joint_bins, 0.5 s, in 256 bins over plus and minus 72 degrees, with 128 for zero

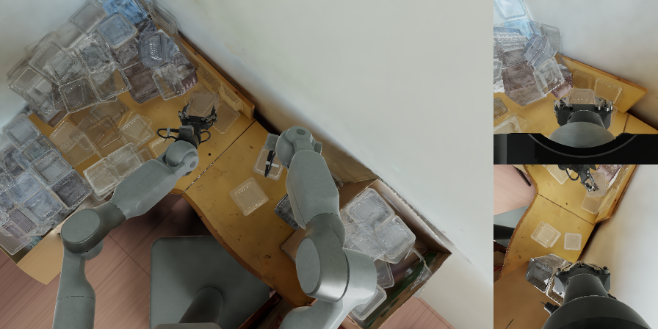R joints 69 69 -144 84 80 -20 -41, 549 -323 236, 8 -8 -99, 95 -29 10, 0. L joints -5 -83 66 -47 -99 10 -34, 762 -26 96, 78 -13 -62, -13 -99 4, 89. Camera 346 -172 1479, 14 -1 -99, -2 -100 0

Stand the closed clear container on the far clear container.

128 128 128 128 128 128 128 0 129 127 128 130 129 127 129 255
